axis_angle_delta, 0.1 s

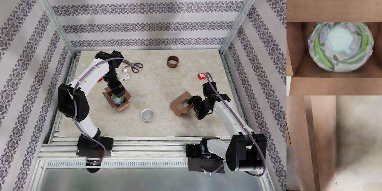R 219 -233 87, 25 29 -92, -70 -61 -38, 69. L 277 215 160, -1 1 -100, -75 -66 0, 92. Camera -193 -7 925, 50 6 -87, 9 -100 -2

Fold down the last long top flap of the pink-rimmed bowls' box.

right position: 1.3 0.1 0.5; rotation: 0.15 -0.99 -0.02 3.0; gripper: 7.0
left position: 0.0 0.0 0.0; rotation: 0.55 0.57 -0.61 0.1; gripper: 9.3
